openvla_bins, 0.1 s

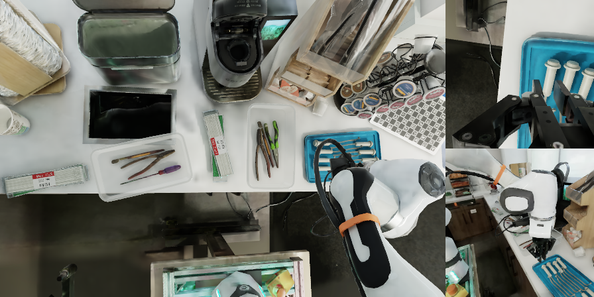R 354 86 859, -16 8 98, -9 -99 6, 21. Camera 891, 16 -6 -98

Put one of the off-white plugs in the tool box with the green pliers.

128 127 131 128 128 129 62
